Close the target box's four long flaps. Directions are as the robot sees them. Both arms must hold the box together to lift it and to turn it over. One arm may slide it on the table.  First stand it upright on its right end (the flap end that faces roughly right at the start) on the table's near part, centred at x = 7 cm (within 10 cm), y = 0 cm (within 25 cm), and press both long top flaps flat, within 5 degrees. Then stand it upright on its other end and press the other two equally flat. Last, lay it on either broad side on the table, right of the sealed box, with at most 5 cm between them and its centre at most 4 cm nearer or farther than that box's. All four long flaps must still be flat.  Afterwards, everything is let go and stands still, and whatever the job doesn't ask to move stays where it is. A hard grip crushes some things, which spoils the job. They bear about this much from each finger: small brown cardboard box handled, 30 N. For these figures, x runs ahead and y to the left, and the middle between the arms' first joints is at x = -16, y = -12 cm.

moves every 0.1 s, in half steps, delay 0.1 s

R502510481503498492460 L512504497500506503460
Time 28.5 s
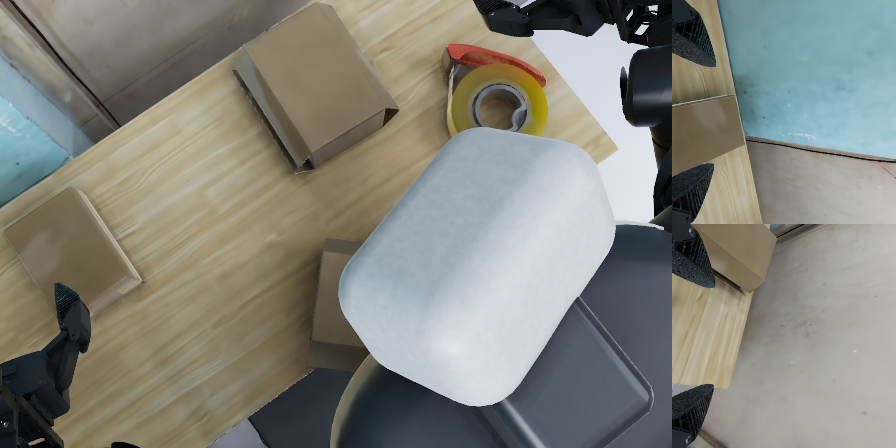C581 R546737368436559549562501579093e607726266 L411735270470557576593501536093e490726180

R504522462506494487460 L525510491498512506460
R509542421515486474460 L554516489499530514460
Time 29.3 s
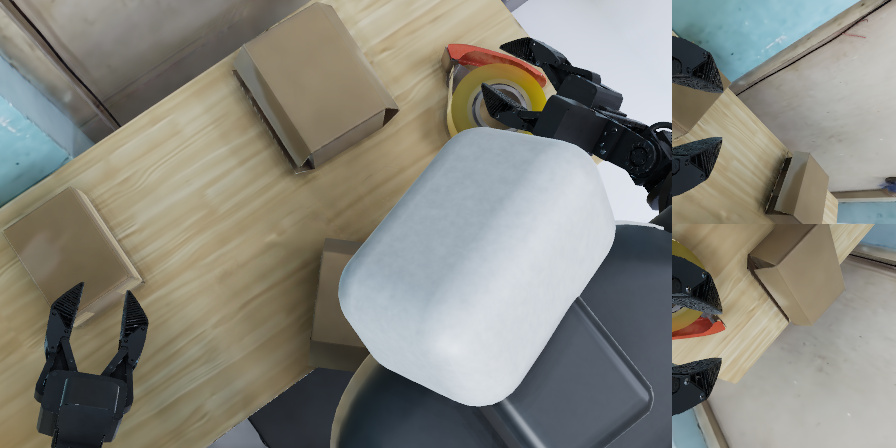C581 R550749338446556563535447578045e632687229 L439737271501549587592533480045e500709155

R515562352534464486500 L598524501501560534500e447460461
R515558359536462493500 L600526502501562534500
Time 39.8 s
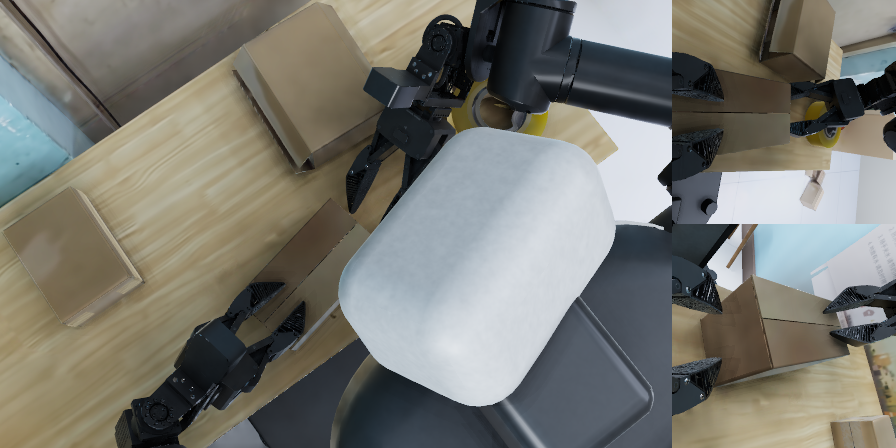C581 R511775295458554427431533564045e614713313 L488760271555558560574500432028e476703150

R498502499 L489488494
R497502500 L479474488499498502500
R496502502 L455472467491498495504
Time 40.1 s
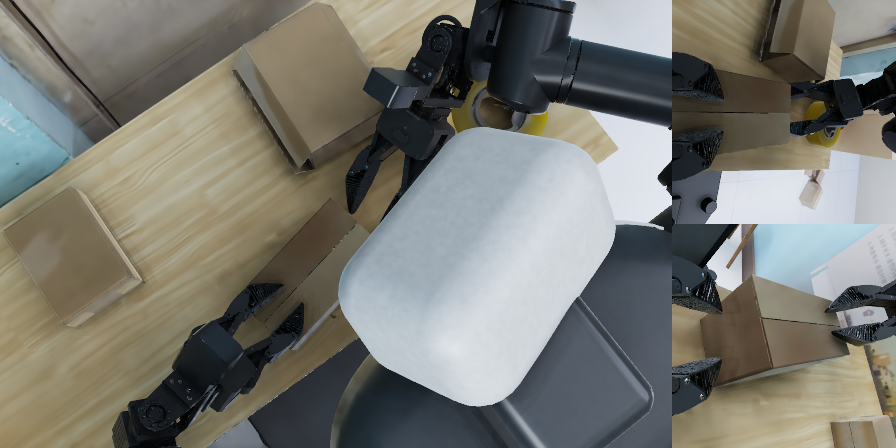C581 R511775295458554427431534564045e614714313 L486758270554559560574500433028e476702150

R496502502 L440478447484500488500
R497502500 L434504451481500485508
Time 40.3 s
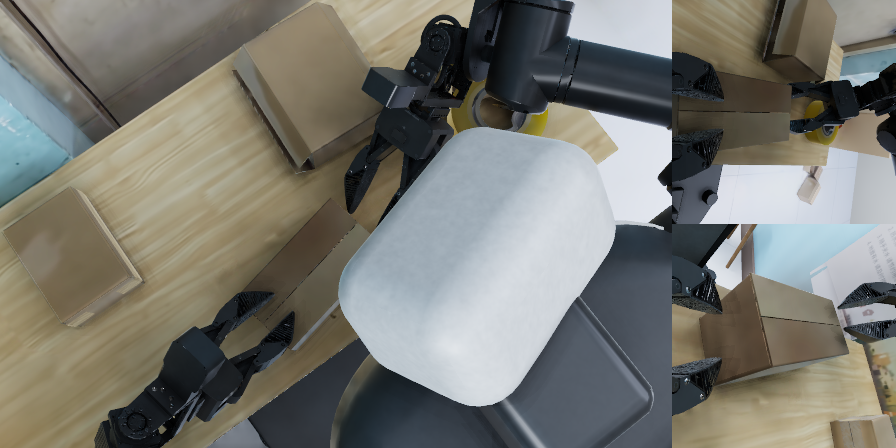C581 R510775295458554427431533564045e614714313 L484756266557559557574494433029e476701149

R497502500 L448522459481500482506
L473560479479502481510
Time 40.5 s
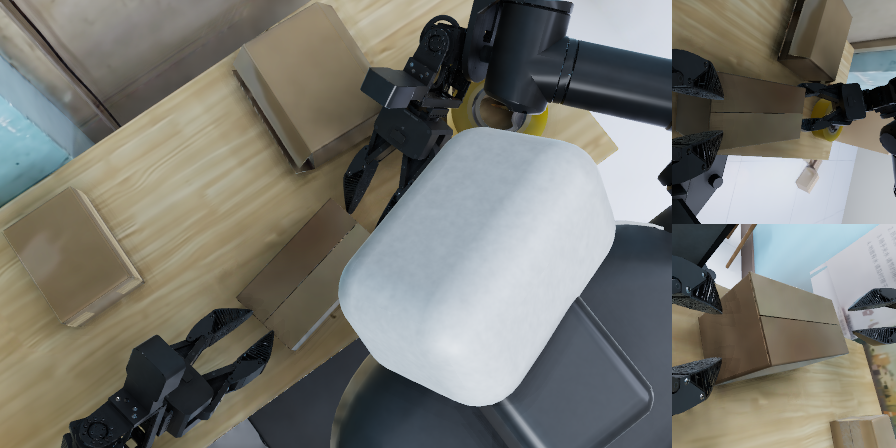C581 R510775295458554427431533564045e613714313 L477757260562558552572482433034e472701150

L489592494479502478507
R492502494 L514588508483502479508
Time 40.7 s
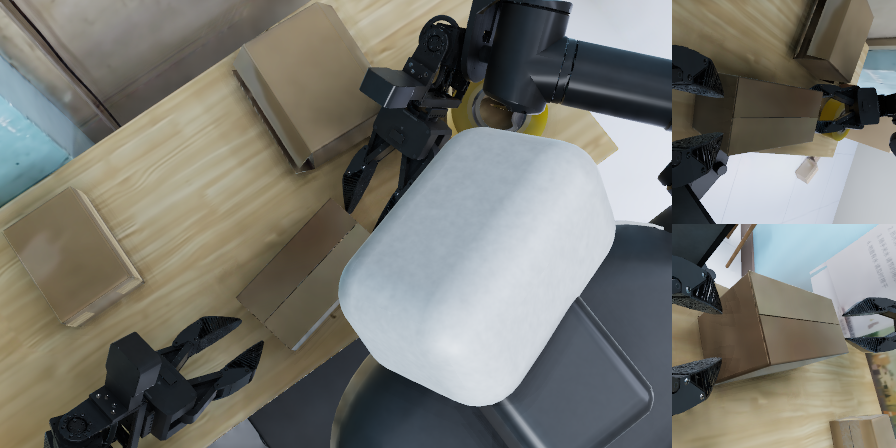C581 R510775295458554427431533564045e613714313 L476764259565558549571475434037e469703152

R487502487 L520570520488502486505
R485498483 L520538523493502492500
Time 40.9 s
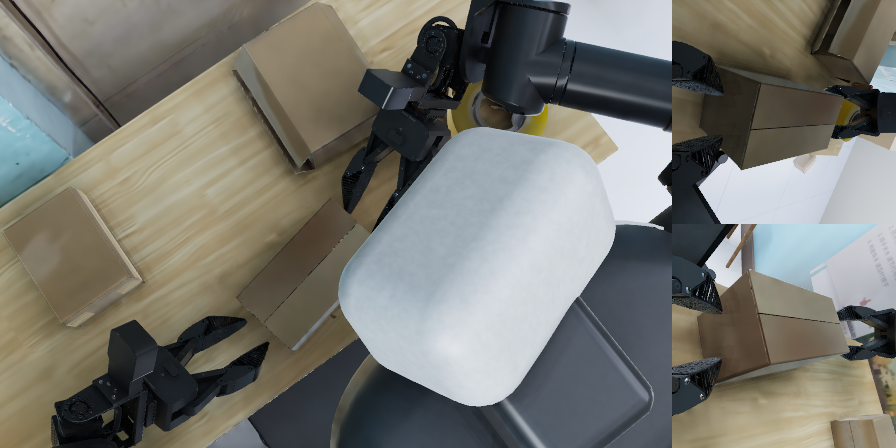C581 R509776294458554427431534564045e612715312 L478774260570556545568465436042e466707158

R486498486 L517514521
R489488491 L512490514
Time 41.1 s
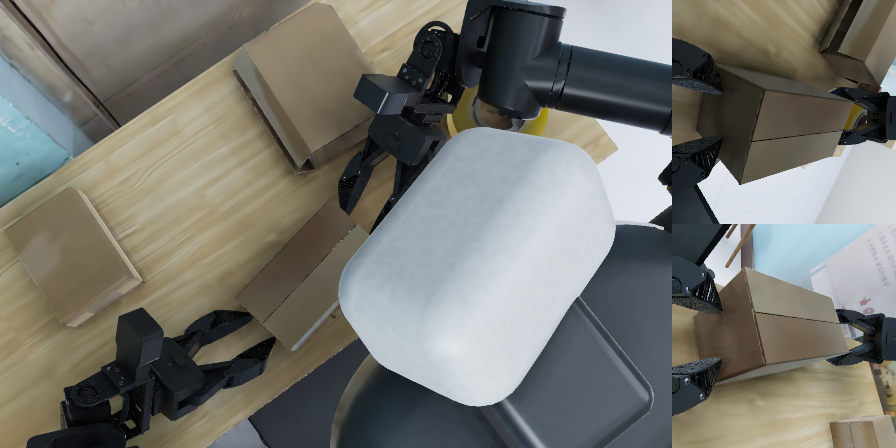C581 R508776293459555427432534565045e612715312 L478776261570556543568463437044e465709160

R490476490 L510476510
R491450488 L511450509
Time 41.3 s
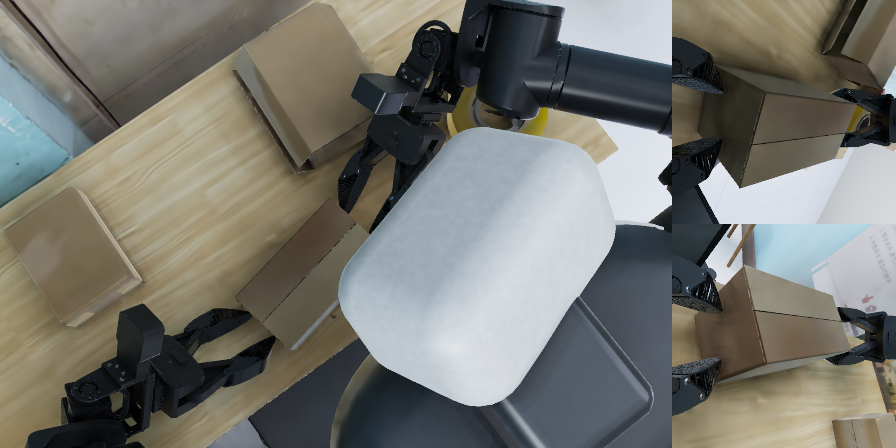C581 R508775294459556428432534565045e612715312 L478776262570557543569463437045e465708160

R491432488498498506500 L511430509
R491442488498498506500 L511438509
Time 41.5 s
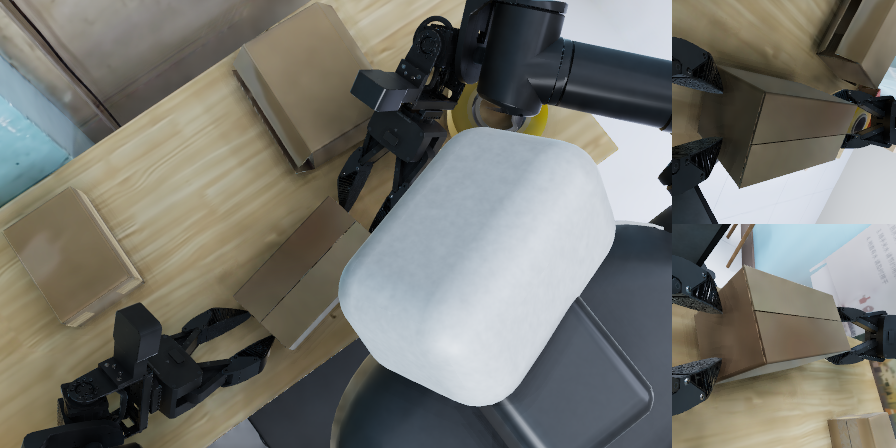C581 R508770294458556428432534566045e613714313 L478770262570557543569463438045e464707159

R494458485 L514454508
R495474483 L515472507
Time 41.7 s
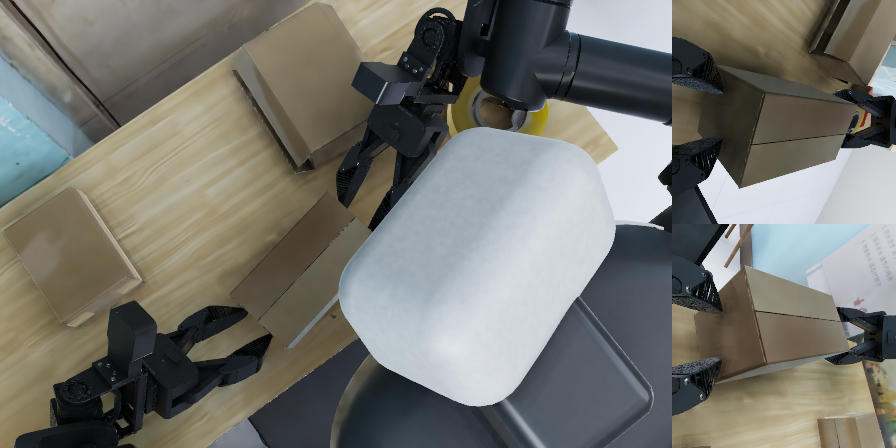C581 R508766294458556429432533566045e613713314 L477767262570557543569463438045e464707158

R494484485 L515482507
R495490483 L516486505
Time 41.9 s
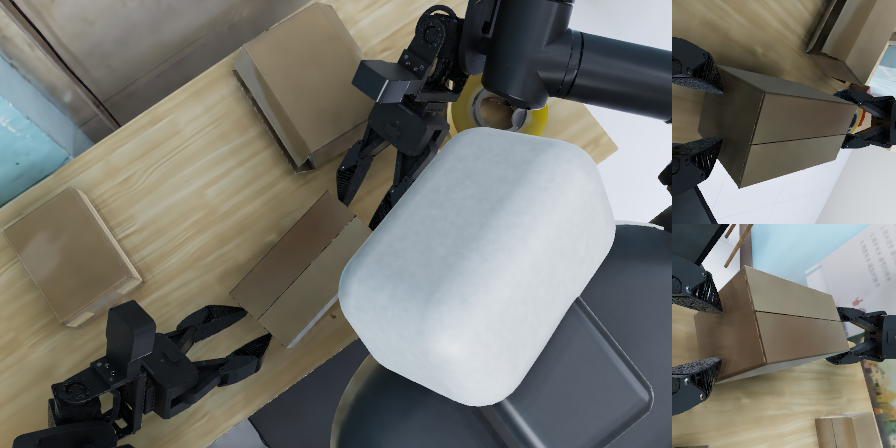C581 R508766294458556429432533566045e614713314 L477766262569557543569463438045e464706158

R495490483 L516486505
R495490483 L515486507
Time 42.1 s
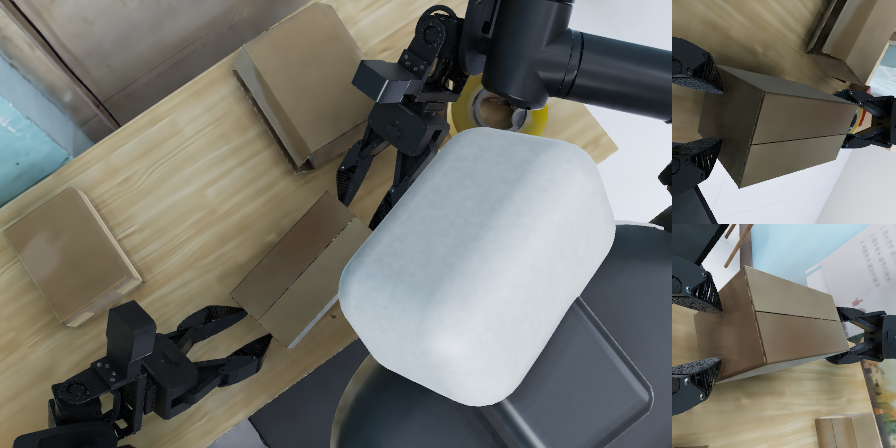C581 R508766294458556429432533566045e614713314 L478766262570557543569463438045e464706158

R495490483 L514486508
R495490483 L514486508
R495490483 L514486508
R498490483501498506500 L516486505507502501500
R499490482505496509500 L518486504509502505500
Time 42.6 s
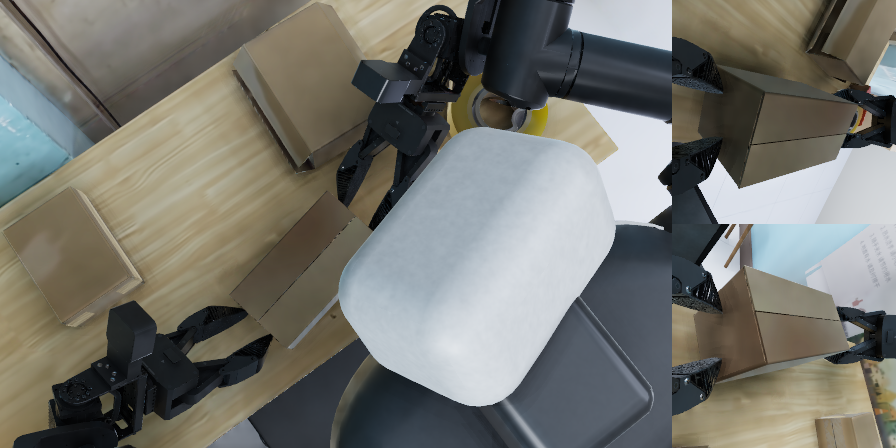C581 R508766294458556429432532566045e614713314 L478766262569558544569464437045e465706157

R500492480516496518500 L519488502518502516500
R502494481526496525500 L517488501526502525500
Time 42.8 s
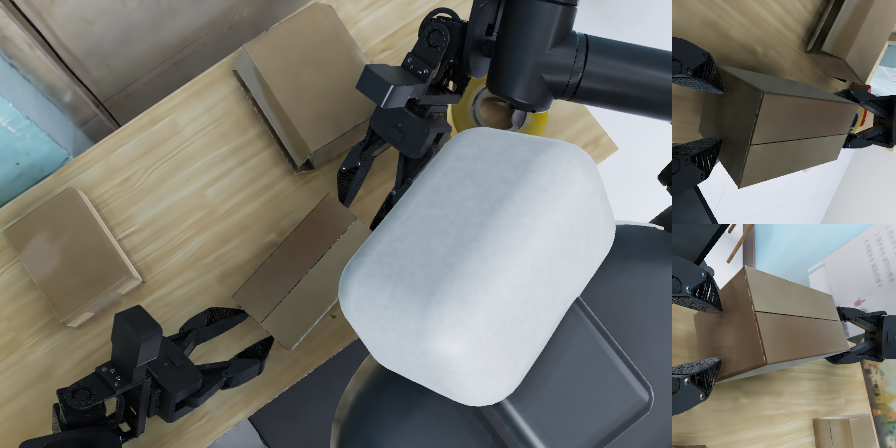C581 R508766294455559433430524567045e617711313 L478767261565560546572472436045e467704155

R507496478535496533500 L521488499534504534500
R509498476543496536500 L520490498539504541500
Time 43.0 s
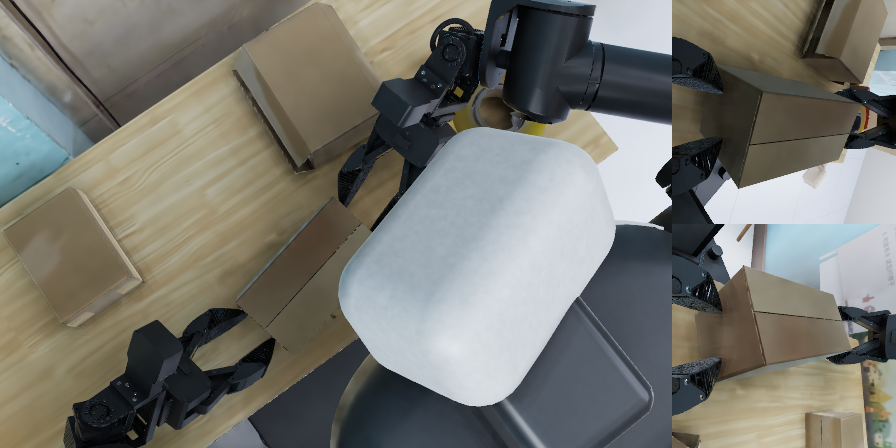C581 R508766294449562441428506569045e623709311 L478767261557563553574489433045e472701150

R509496476543496539500 L520488498542502543500
R506492479542498543500 L517488498545502543500
